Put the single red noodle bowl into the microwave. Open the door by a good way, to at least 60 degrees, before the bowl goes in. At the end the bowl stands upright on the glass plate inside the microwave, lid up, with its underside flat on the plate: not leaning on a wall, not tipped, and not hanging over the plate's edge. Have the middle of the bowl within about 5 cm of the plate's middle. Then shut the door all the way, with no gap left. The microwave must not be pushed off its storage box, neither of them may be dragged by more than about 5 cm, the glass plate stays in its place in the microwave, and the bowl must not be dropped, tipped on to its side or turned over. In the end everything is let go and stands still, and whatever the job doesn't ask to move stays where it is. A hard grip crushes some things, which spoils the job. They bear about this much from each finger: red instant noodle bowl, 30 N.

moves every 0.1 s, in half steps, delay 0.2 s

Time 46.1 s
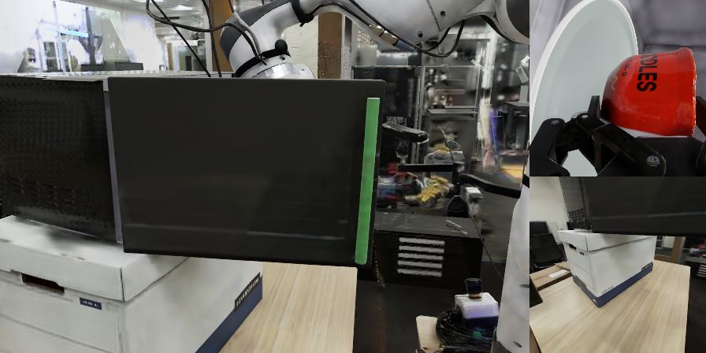C515 R440546445409540491460408496088e592482401

R584498509499494502500
R577494503499492502500
R587490501499486502500
R593490497500482500500
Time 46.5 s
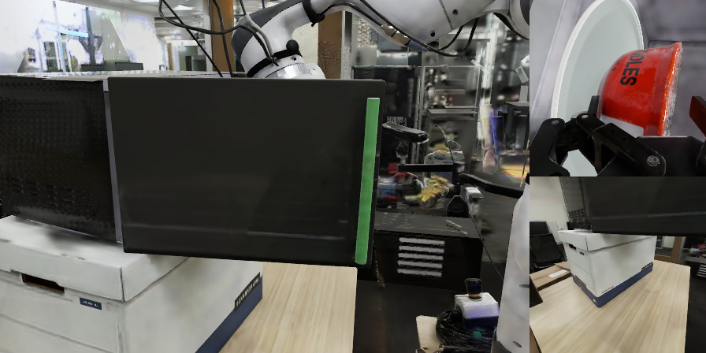C515 R446546447409541491460409496088e596482399

R598490495498480499500
R604486498498480499500
R605478496498480499500
R601474494498480499500
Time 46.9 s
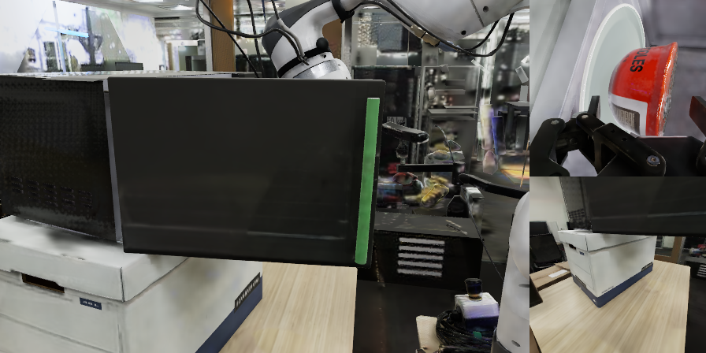C515 R459544448410541485460409492088e606481395

R578478493497484501500
R565480491497484501500
R554482491496486500500
R548484495496486498500
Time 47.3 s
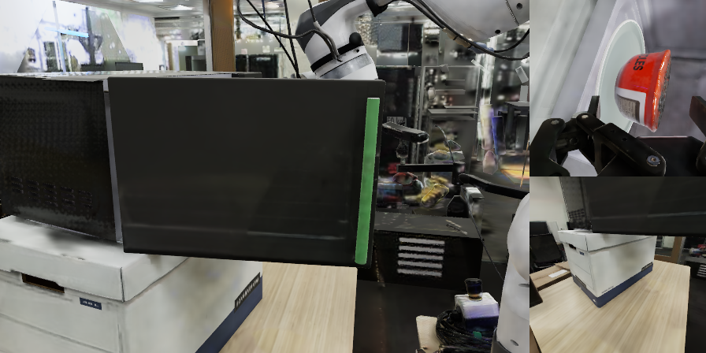C515 R472540449411541478461409489088e615481390

R540484498497488501500
R535486500497490501500
R528488501497492501500
R523490502498492499500
